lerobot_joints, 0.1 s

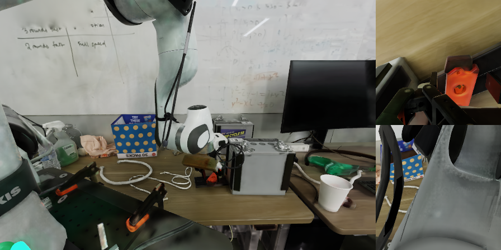R joints -4 60 -6 -118 2 191 -7, 552 -115 50, 22 -12 -97, 4 99 -11, 66. Camera -10 -283 492, 85 43 -31, 44 -90 -1
{"j1.pos": -3.6, "j2.pos": 59.6, "j3.pos": -5.9, "j4.pos": -117.5, "j5.pos": 2.0, "j6.pos": 190.9, "j7.pos": -7.0, "grip.pos": 75}

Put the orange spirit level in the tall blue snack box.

{"j1.pos": -3.2, "j2.pos": 62.4, "j3.pos": -6.0, "j4.pos": -115.1, "j5.pos": 3.3, "j6.pos": 191.7, "j7.pos": -5.5, "grip.pos": 76}
